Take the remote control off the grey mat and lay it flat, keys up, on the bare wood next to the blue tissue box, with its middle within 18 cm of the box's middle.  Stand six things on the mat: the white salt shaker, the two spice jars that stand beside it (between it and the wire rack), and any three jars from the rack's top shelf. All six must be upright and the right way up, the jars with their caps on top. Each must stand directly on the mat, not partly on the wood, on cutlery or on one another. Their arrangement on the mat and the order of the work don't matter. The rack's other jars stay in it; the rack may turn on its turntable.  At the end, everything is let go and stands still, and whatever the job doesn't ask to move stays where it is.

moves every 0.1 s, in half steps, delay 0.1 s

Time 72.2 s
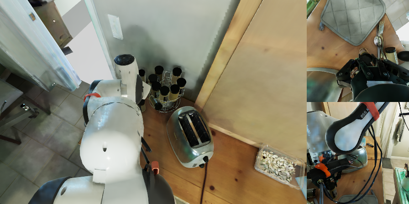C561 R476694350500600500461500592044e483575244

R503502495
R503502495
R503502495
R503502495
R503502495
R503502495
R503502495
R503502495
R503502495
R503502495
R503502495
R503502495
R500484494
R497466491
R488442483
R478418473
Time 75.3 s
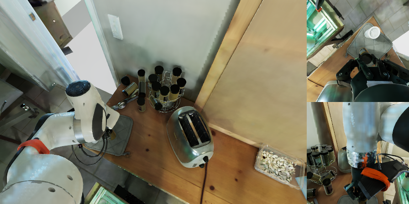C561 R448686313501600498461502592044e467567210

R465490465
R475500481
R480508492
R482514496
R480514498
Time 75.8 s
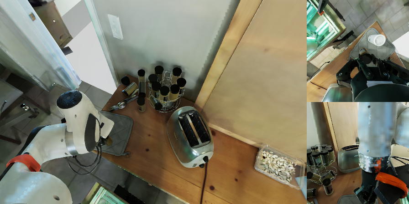C561 R445688307502600500462501592044e465567204

R477510499
R475510502
R476510504
R477512506
R477510506
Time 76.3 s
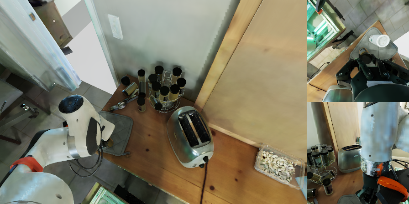C561 R445691306502600500462501592044e465567205

R477504508
R479498507
R479494507
R479494507
R479494507
R481494506
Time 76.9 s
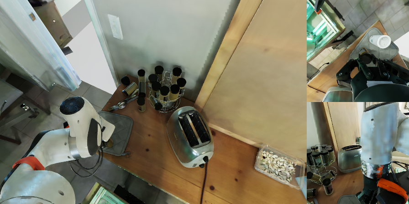C561 R444693306502600500462500592044e465567206

R485494507
R492494507
R498496507
R501498504
hold
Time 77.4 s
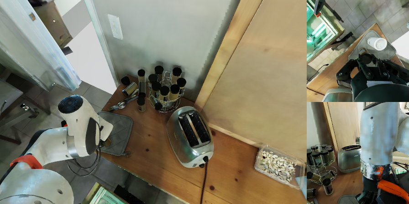C561 R442692307500600501462499593044e465567207

R503500497
R503498495
R503498495
R503498495
R503498495
R501498497
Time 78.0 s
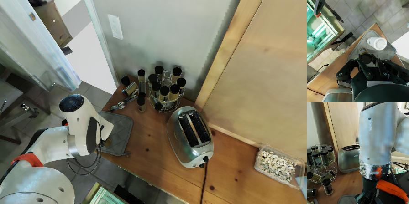C561 R442693308499600500462500593044e465567207

hold
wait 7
R502502499
R502506499
R501506497502500499524
R501506497502500499524
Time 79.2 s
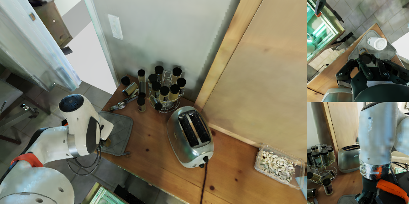C561 R442692307499600500462500592044e465567207

R501506497502500499524
R502506499502500499518
R501506497502500499509
R502506499
R502506499
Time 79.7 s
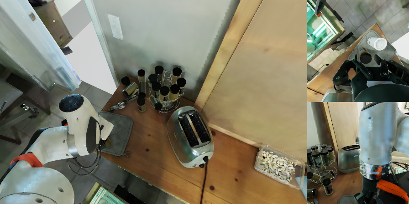C561 R442692307499600500462500592068e465567207

R502504499
R503504501
hold
hold
hold
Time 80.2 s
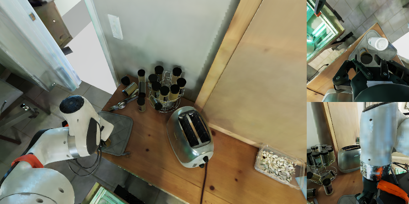C561 R442693307500600500462500592068e465567207

R498476501
R498454501
R506434511
R512418517497500499500
R528434539497500497500
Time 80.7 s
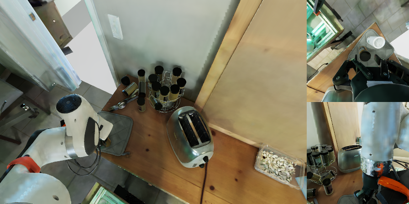C561 R443688308501600503462498592068e465568204

R542456558496500493500
R557480570497500491500
R561496576494500489500
R559506583494500489500
R555510589494502489500
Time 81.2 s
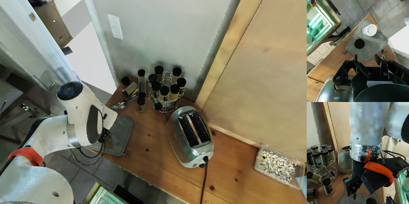C561 R451681318506600506461497592068e465567206

R554510594497504491500
R553512596499504490500
R554512598499504490500
R554512600501504489500
R556514599501504491500
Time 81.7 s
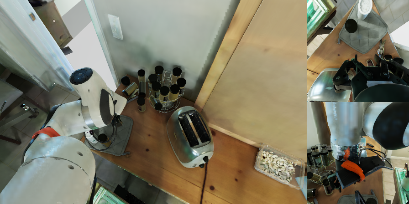C561 R462681331514599507460499592068e470568219

R560518598501506491500
R563522595502506493500
R561524587501506496500
R549522570
R544522561
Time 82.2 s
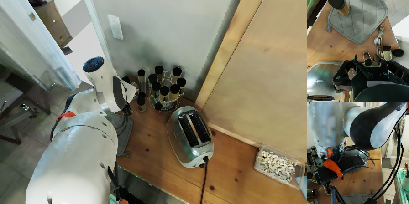C561 R473682345518598509461499592068e476570231

R537520553
R535520547
R533520542
R530518539
R523516532
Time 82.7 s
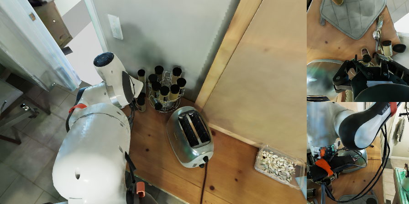C561 R479684351518598509462499593068e480571236

R523516530
R522516528
R524516528
R527518529
R523518526
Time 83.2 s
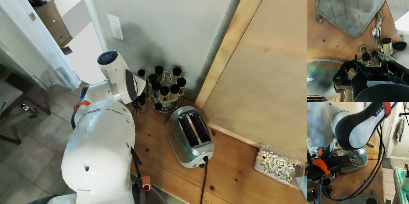C561 R481684353518598509463498593068e481572239

R520516523
R515516520
R512514517
R512512517
R512512517
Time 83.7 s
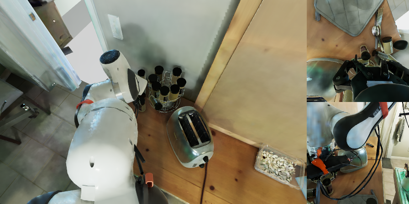C561 R482685354518598509463498593068e482573240

R511512513
R507510508
R501506504
hold
R497496497
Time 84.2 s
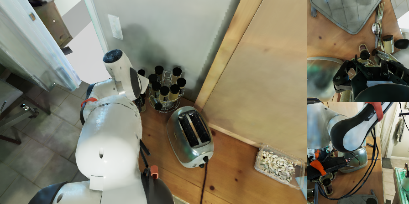C561 R484687357518598508463499593068e483574243

R498494494
R500496494
R500496494
R503496495
R503496495
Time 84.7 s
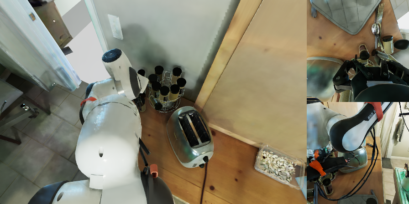C561 R483687357518598508462500593068e483574243

R501496496
R501496496
R501498496
R499498496
hold
R499502496
R499502496
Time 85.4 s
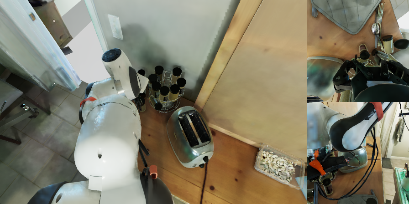C561 R484686357519598508463500593068e483574243

R501502496
R501502496
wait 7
R501512504
R506524504
R504524507
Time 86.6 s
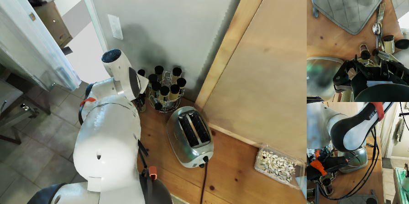C561 R484687356519598507463500593068e483574242

R504528511
R503530516
R501532516
R502530518
R502530518
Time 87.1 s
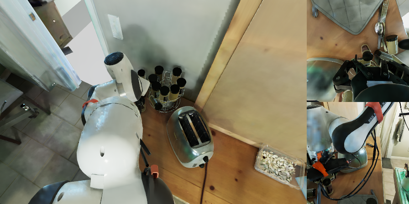C561 R485690355519598506464501593068e483574243

R502530518
R502532518
R500526519
R498522520
R497516518
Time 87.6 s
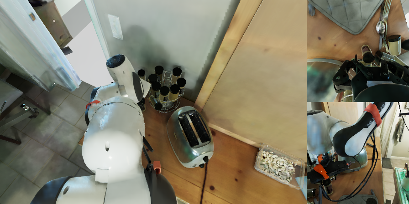C561 R486693355519598506464501593068e484575245

R497512518
R497512518
R499512517502496499460
R499510515502498499460
R500508513502498499460
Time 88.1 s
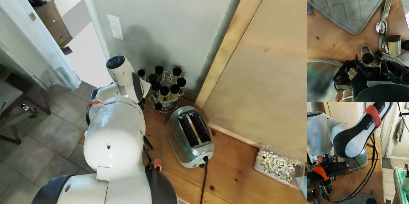C561 R486694356519598507463500593060e484576245

R499502511500500500460
R501498508500500500460
R500498506500500500460
R501498502500500500460
R500498500499500498460
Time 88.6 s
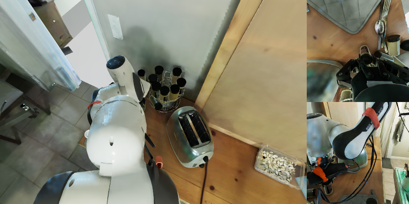C561 R486695357519598508463500593043e485576247

hold
hold
hold
hold
hold
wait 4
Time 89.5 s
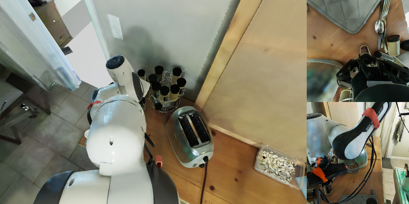C561 R486695357520598508462500593043e485576247

hold
hold
R500480500
R500462500
R492438494501498502490
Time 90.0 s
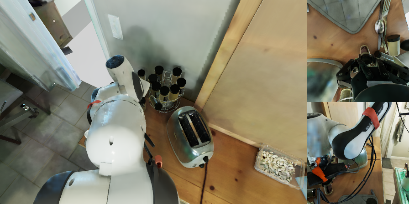C561 R486694357520598508463500593043e484576246

R480420485
R451432468499486503490
R428450455497474505490
R411476443497468505490
R408494434497466505490
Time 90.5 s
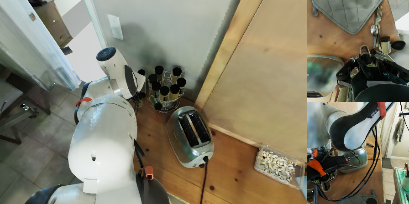C561 R480684357521597510458500591043e481574241

R411502430497464503490
R414502432499464504490
R416502437502462506490
R418502439504462505490
R418502439504464505490
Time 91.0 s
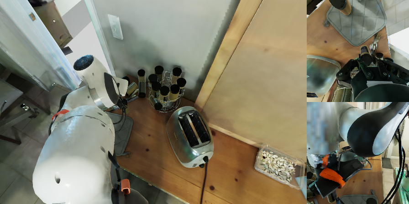C561 R462683347518598511440503580043e476571235

R418502439504464505490
R419502441504464505490
R421500440504464505490
R422502442504464505490
R422502442503464503490
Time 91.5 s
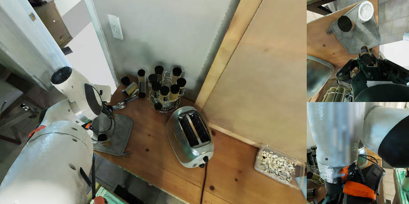C561 R446684338515598514425502566043e471569228

R427504446503466503490
R438508453504470505490
R451508460504474505490
R472520472504482505490
R487526481504488505490
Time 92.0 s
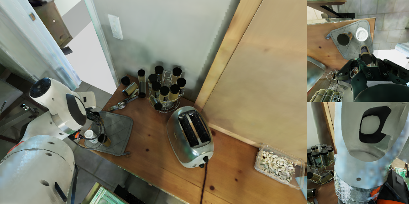C561 R432685331513598516414503551043e468568223

R496530487504492505490
R499530492503494503490
R500528494503494503490
R499528498503496503490
R500528500503496503490
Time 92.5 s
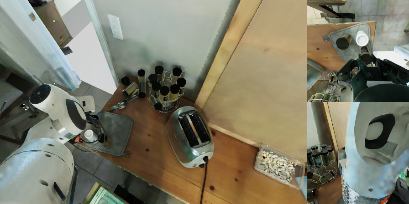C561 R430688328512598517413502549043e468568223

R501530502
R501526502
R501522502
R503516501
R503512501
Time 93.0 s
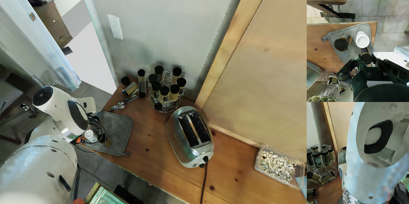C561 R430691328512598516412503548043e468569225

R503510501505500503490
R503508501505500503490
R504508501
R504504501
R504502501
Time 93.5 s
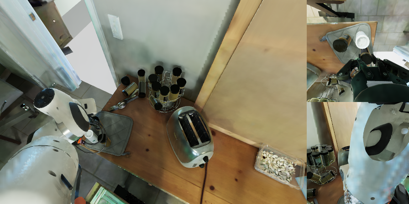C561 R430693328510598518412501547043e468569226

hold
hold
hold
hold
hold
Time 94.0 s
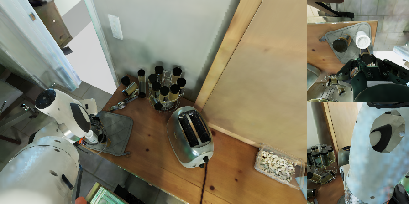C561 R430693329510598518412500547043e468569226

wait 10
R501502497
R501506497
R501504497500500500524
R500504500500500500524
R500502500500500500524
R500502500501500502519
